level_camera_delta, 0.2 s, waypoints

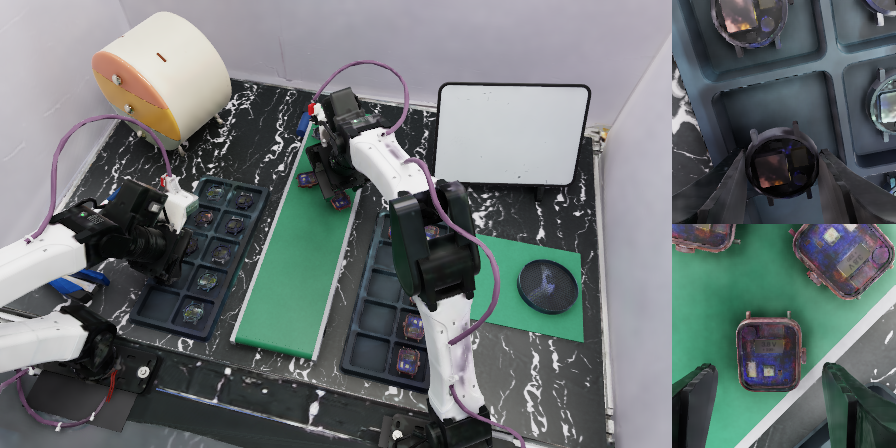R 12 816 630, -21 88 42, 90 0 44, 56. L -308 845 465, 20 88 43, 90 1 -44, 36. Camera 888, 0 83 55, 100 0 0

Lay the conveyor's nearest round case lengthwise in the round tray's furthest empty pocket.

R501496501501501500499 L504496507501500499487
